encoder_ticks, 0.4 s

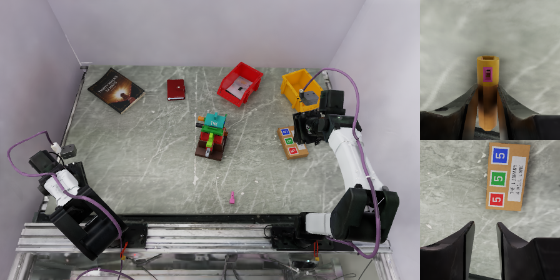R joints -5 75 61 -44 -12 -17, 304 -307 151, 54 16 -82, 27 -96 -1, 31. L joints 48 64 28 -30 14 26, 162 443 25, 46 14 -88, 32 -95 2, 24. Camera -200 28 953, 52 -3 -85, 0 -100 3
1994,2898,2747,1544,1917,1855,31,2598,2774,2371,1710,2204,2348,24

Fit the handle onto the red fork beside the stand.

1994,2898,2747,1544,1917,1855,31,2420,2608,2410,1538,2148,2234,0
